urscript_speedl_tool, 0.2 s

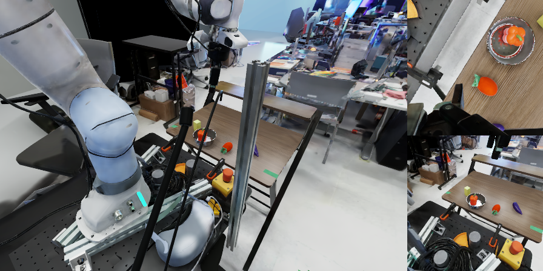R 31 306 720, -14 99 8, 8 -7 99, 83. Camera 644, 0 60 80, 100 0 0

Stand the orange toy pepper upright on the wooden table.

speedl(in_tool([0.007, 0.060, 0.128, 0.00, -0.11, 0.53]), a=5)
rq_move(23)
